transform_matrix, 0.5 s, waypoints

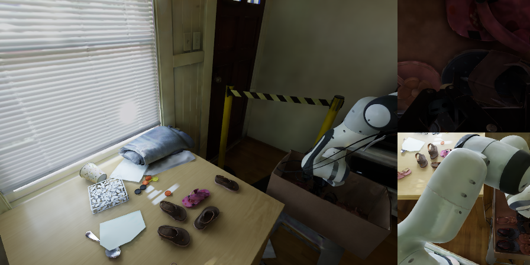R 472 -251 -97, 0 0 -100, 52 -85 0, 63. Camera 176 702 754, 73 -45 -52, -51 -86 3
matrix: 0.854 0.521 -0.002 0.472 0.521 -0.854 0.003 -0.251 0.000 -0.003 -1.000 -0.097; gripper: 0.063

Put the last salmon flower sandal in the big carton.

matrix: 0.856 0.516 -0.003 0.472 0.516 -0.856 0.006 -0.250 0.001 -0.007 -1.000 -0.073
